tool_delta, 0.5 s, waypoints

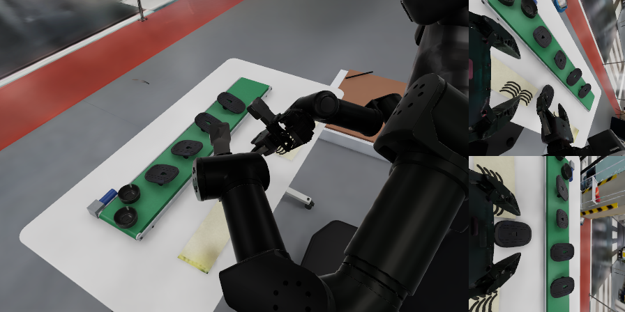R 26 748 737, -57 75 33, 49 0 87, 96. L -36 694 579, -8 78 62, 99 -1 15, 96. Camera 799, 0 72 70, 100 0 0

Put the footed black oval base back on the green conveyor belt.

R497498503498500502499 L498497496505503496500
